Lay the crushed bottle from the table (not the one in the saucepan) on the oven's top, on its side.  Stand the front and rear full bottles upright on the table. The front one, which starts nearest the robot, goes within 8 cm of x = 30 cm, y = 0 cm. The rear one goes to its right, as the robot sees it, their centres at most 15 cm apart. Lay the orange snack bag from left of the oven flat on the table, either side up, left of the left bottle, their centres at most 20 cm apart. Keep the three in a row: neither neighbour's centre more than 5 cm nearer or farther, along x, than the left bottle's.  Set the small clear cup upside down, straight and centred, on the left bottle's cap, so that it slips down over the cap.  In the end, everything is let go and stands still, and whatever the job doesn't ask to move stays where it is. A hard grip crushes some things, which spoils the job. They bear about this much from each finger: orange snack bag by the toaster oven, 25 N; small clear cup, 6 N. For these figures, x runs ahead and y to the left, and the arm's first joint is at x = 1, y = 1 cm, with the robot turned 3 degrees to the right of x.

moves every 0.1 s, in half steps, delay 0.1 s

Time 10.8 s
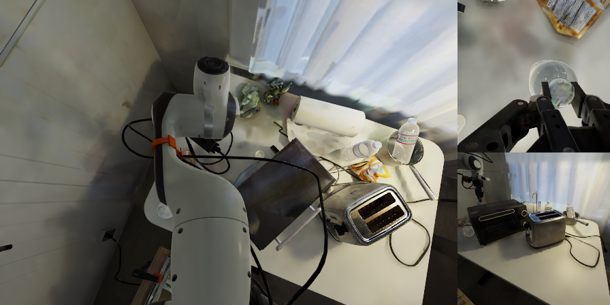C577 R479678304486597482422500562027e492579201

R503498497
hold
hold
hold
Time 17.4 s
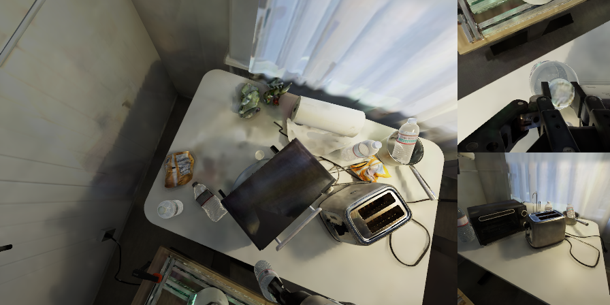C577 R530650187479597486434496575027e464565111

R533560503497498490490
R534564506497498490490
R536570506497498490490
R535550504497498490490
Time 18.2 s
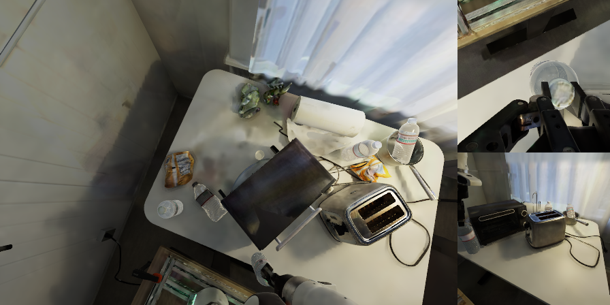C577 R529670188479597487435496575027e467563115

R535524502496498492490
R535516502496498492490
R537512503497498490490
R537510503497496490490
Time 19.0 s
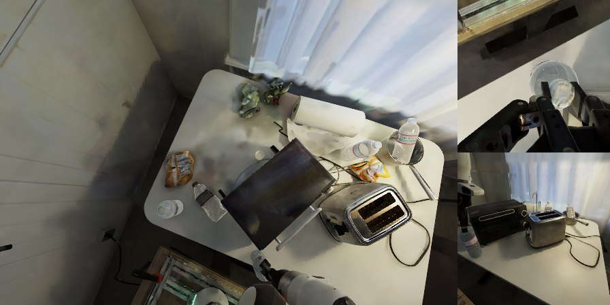C577 R529678188480597487435496576027e470561118

R536498500496496492490
R536498500496496492490
R536498500496496492490
R532498501496498492490
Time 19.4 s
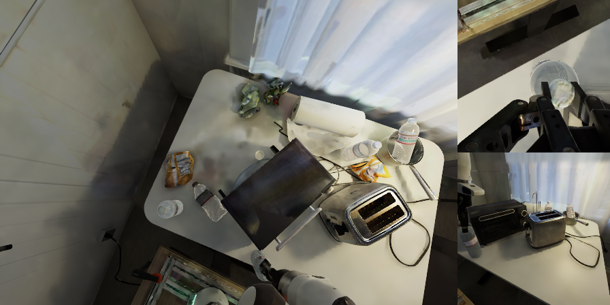C577 R530678188481597487435497576027e470561118

R527498501496498494490
R516498502
R508498501
hold
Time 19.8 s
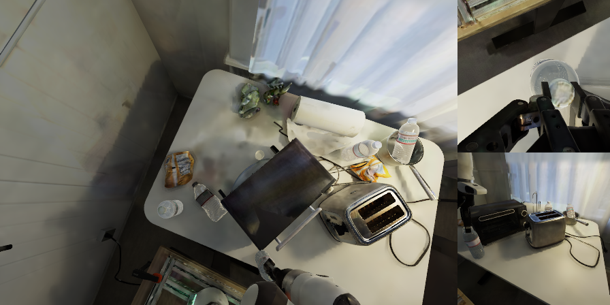C577 R534678188483597485434500575027e471560120

hold
R496496501
R496496501
R496496501
R496496501
R496496501
R496496501
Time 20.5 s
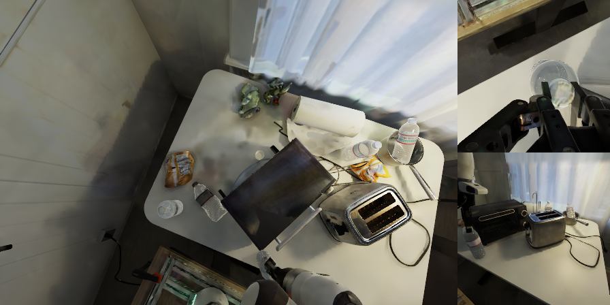C577 R534678189484597485433501575027e472560121

R496496499
R496496499
R496498499502502501532
R496498499502502501532
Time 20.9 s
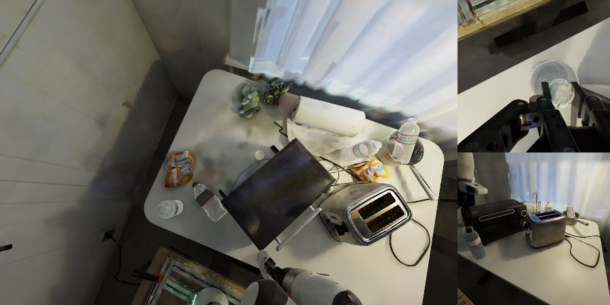C577 R534678189484597484433501575027e471560121

R496498501502502501532
R494500500501500503523
R492504497499500502513
R492506497
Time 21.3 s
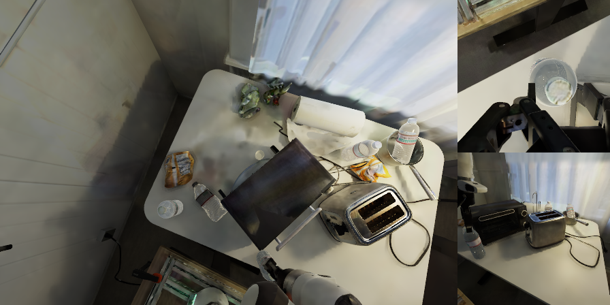C577 R535677189484598486434501575057e471560120

R494506498
R494506500
R496506501
R496506501
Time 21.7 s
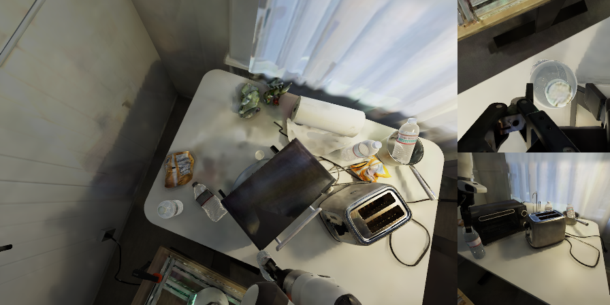C577 R534677188484598485434501575058e471560120

R497504501
R499504504
R501502504
R501478509
R504456514500496500500
R477426530500490500500
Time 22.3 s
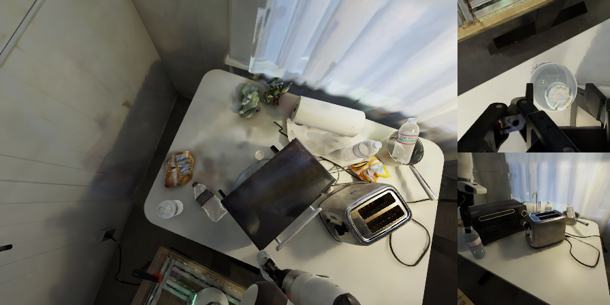C577 R534677188484597485433501575058e470560119

R450404546499484502500
R428410553500480500500
R420424552500482500500
R419440548500484500500
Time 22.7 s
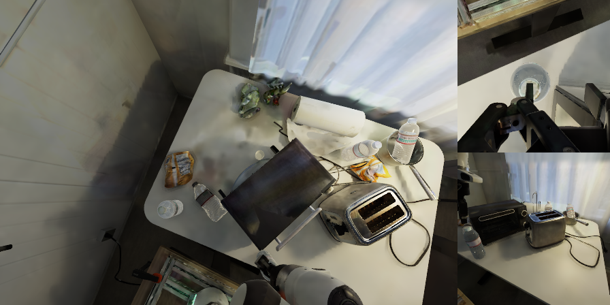C577 R527667194484597483428500570058e469562116

R442460532500488500500
R442470532500488500500
R436476537500488500500
R423478543500488500500
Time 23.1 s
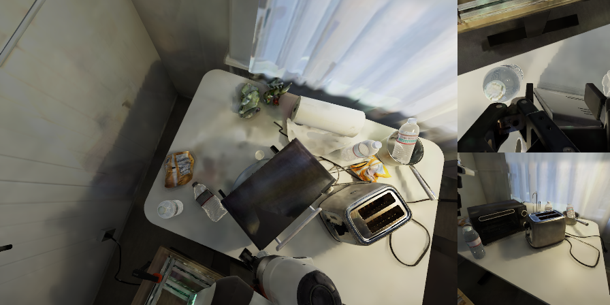C577 R517662200485597482423500564058e468563113

R439478534498490499500
R439482535498490499500
R433486538500488500500
R423488545499488502500
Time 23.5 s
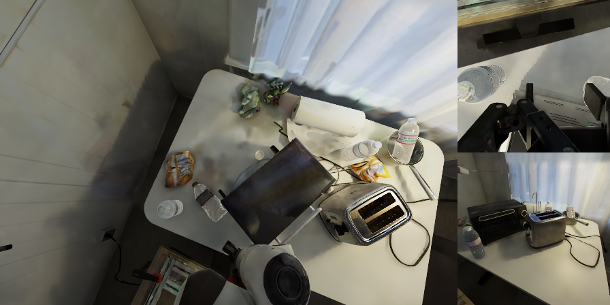C577 R506661205487597481419500559058e469563112

R440490536497490501500
R441494541498490499500
R437496546497490501500
R426500554497488501500
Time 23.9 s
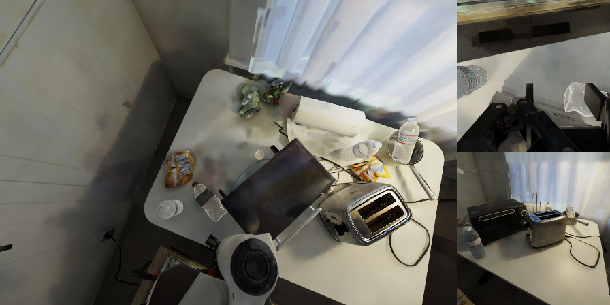C577 R496661210487597480416500554058e470563113

R441500547500490500500
R440502551500490500500
R436502554500490500500
R425502560500488500500
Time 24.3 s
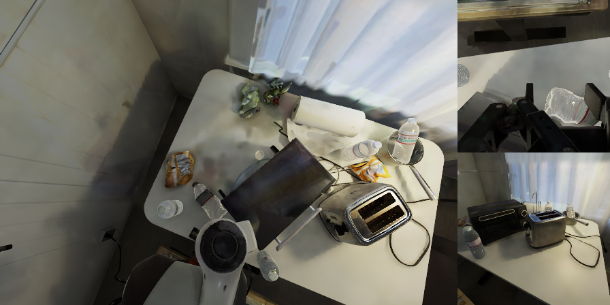C577 R486661214488597478412500548058e472561117

R441502553500490500500
R438502554500490500500
R435504558502490501500
R422504564502488501500
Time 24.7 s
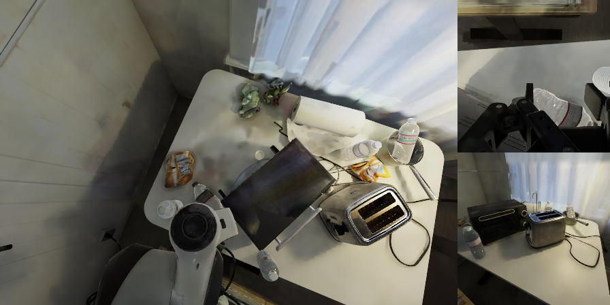C577 R476662220490597477410501543058e474559122

R438502554502490501500
R434502555500490500500
R430504558500490500500
R420504563499488502500
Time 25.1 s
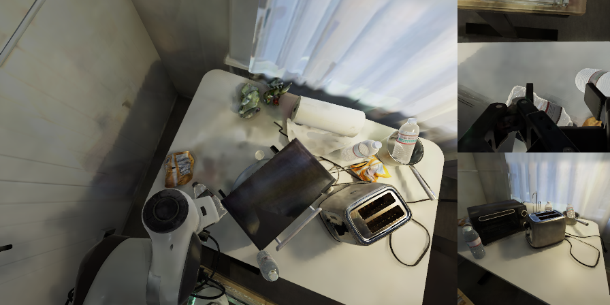C577 R466663225491597476407501537058e475557129

R436504554499490502500
R434504555499490502500
R436504556501492503500
R436504554502492501500
